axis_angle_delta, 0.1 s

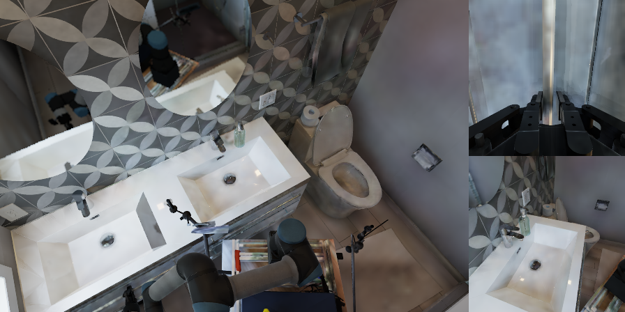R -190 746 -110, 77 35 -53, 46 28 84, 17. Camera -411 242 1472, 53 0 -85, 1 -100 0

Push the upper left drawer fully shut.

position: 0.2 0.1 0.2; rotation: 0.93 -0.25 -0.27 0.3; gripper: 1.7
